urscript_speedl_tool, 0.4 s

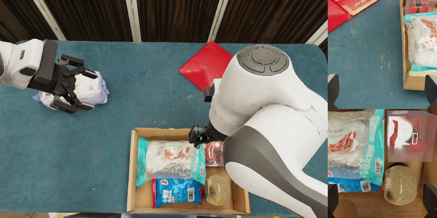R 138 596 121, -1 98 -18, 100 1 -2, 84. L -190 558 261, 70 71 1, 2 0 -100, 85. Camera 849, 0 94 35, 100 0 0

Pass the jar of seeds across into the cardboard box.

speedl(in_tool([0.000, -0.001, 0.000, 0.00, 0.00, 0.00]), a=5) # right
rq_move(2) # right
speedl(in_tool([0.000, 0.000, 0.000, 0.00, 0.00, 0.00]), a=5) # left
rq_move(0) # left
